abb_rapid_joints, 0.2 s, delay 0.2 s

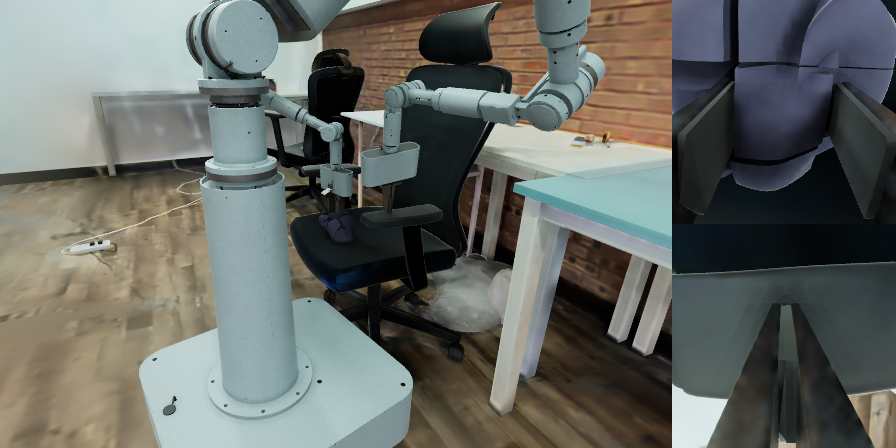R joints -9 95 0 -87 26 81 14, 230 50 689, 16 18 -97, 97 -23 11, 0. L joints -130 -56 144 -97 -16 66 127, 294 389 545, 0 0 -100, 0 100 0, 47. Camera -488 -717 1066, 53 76 -38, 82 -58 0
T_ROB_R: MoveAbsJ [-9.3,94.8,0.5,-86.6,25.5,81.3,13.6], vmax, fine, tool0;
T_ROB_R: g_MoveTo 0.0;
T_ROB_L: MoveAbsJ [-130.2,-56.3,143.7,-97.2,-15.8,66.5,126.9], vmax, fine, tool0;
T_ROB_L: g_MoveTo 47.1;

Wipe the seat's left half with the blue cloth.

T_ROB_R: MoveAbsJ [-9.3,94.8,0.5,-86.6,25.5,81.4,13.6], vmax, fine, tool0;
T_ROB_L: MoveAbsJ [-129.9,-55.8,143.6,-98.3,-15.8,66.9,126.8], vmax, fine, tool0;
T_ROB_L: g_MoveTo 46.3;
